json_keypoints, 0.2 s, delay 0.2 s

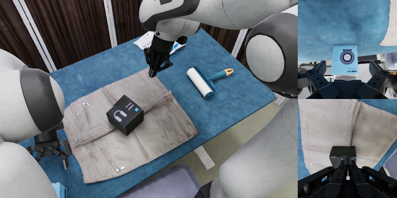R 476 -183 207, -13 36 -93, -94 -34 0, 1. L 335 275 69, -79 19 -59, -25 -97 3, 85. Camera -53 94 903, 51 -25 -83, -44 -90 0
{"right": {"points": [491.1, -225.2, 318.2, 485.6, -178.9, 207.1, 465.5, -186.2, 207.1]}, "left": {"points": [429.7, 252.8, 139.2, 322.0, 224.4, 70.4, 348.2, 325.7, 67.3]}}

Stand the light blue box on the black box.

{"right": {"points": [491.1, -225.2, 318.2, 485.1, -179.1, 207.1, 466.0, -186.0, 207.1]}, "left": {"points": [423.5, 260.3, 129.1, 314.6, 235.1, 60.7, 341.7, 336.6, 60.8]}}
